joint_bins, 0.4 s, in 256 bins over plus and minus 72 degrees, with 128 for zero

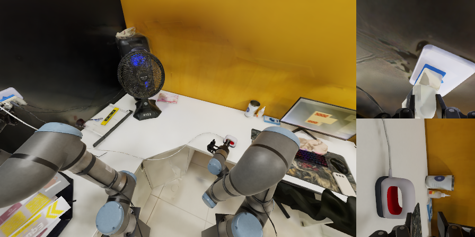R joints -44 -108 -155 22 23 -32, 497 -336 145, 80 -50 -34, 29 -18 94, 37. L joints -1 -107 -98 17 27 -106, 387 912 482, 90 42 -7, -11 40 91, 29. Camera -73 11 965, 69 3 -73, 6 -100 2

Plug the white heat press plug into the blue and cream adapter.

128 128 128 128 128 128 106 127 127 129 128 129 128 0
